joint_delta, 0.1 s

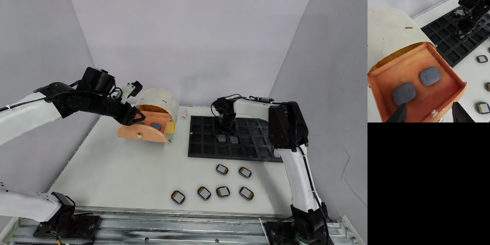R joints 25 133 108 -56 5 27, 444 -203 42, 17 -1 -99, 4 100 0, 43. L joints -33 74 75 -44 7 4, 299 184 294, 56 -50 -66, -66 -75 1, 57. Camera -174 2 672, 75 1 -66, 2 -100 2

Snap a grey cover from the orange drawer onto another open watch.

R500500496502501499490 L574599607443696699501
